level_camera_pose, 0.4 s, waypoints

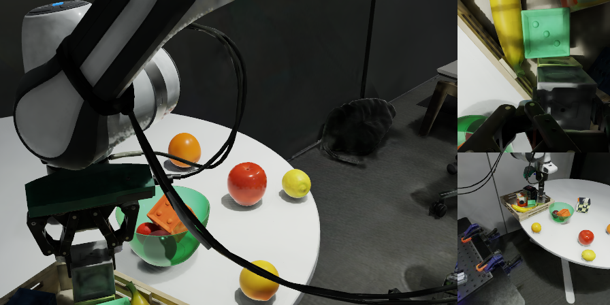R -185 480 618, 0 100 0, -95 0 -30, 51. Camera 576, 0 45 89, 100 0 0
R454620405500600500405500470051

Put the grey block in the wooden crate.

R454620404500600500405500470072
